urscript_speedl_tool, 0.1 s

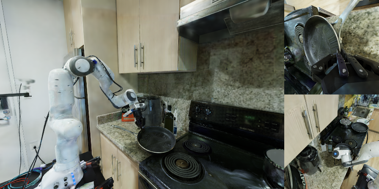R 5 413 857, 33 86 -40, -51 52 69, 10. Camera 541, 0 15 99, 100 1 0

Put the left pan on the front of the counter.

speedl(in_tool([-0.011, 0.129, -0.038, -0.04, 0.20, 0.33]), a=5)
rq_move(255)
